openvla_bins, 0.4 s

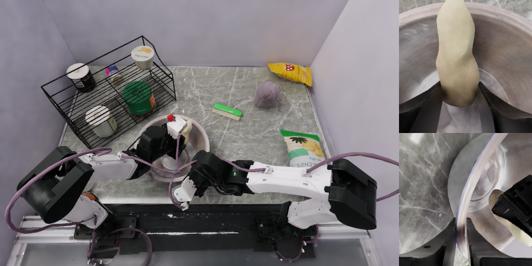R -23 135 803, -63 18 76, -53 -81 -24, 15. L -76 32 887, 55 -36 75, 78 55 -31, 45. Camera 861, 2 -51 -86

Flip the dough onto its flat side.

128 128 128 128 128 128 20 128 128 128 129 129 127 128
